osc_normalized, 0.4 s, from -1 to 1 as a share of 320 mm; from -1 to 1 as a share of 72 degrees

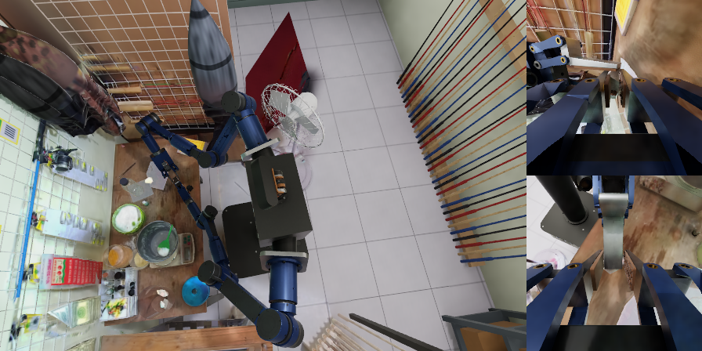R 421 -323 110, -19 51 -84, 91 41 4, 26. L 417 -316 102, 40 -87 -29, -11 27 -96, 9. Camera 47 254 1516, -7 -34 -94, -98 19 0

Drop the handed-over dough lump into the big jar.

[0.000, 0.001, -0.002, 0.004, 0.001, 0.000, -0.26, 0.000, 0.000, 0.000, 0.000, 0.000, 0.000, 0.80]
